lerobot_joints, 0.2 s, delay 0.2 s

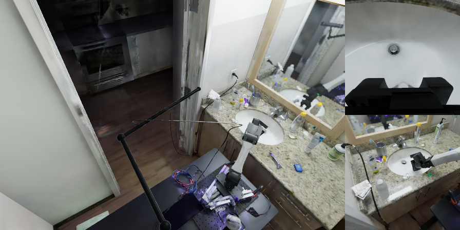R joints 25 143 96 -3 22 21, 533 191 -119, 70 -9 -71, -9 -100 4, 27. Camera -613 -234 1185, 39 58 -72, 83 -56 0
{"j1.pos": 24.7, "j2.pos": 142.7, "j3.pos": 96.4, "j4.pos": -3.3, "j5.pos": 21.9, "j6.pos": 20.9, "grip.pos": 36}

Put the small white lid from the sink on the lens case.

{"j1.pos": 24.8, "j2.pos": 135.8, "j3.pos": 101.9, "j4.pos": -16.4, "j5.pos": 21.4, "j6.pos": 21.2, "grip.pos": 28}
